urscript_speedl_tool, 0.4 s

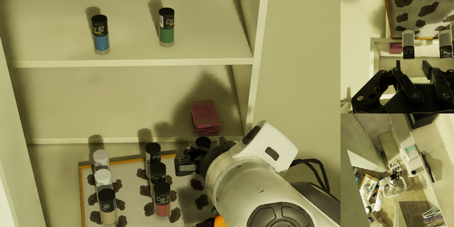R 57 599 649, -17 44 88, -98 -1 -18, 47. Camera 1504, -1 63 77, 100 1 0

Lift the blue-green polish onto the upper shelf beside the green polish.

speedl(in_tool([0.015, -0.001, 0.013, 0.00, 0.00, 0.00]), a=5)
rq_move(118)
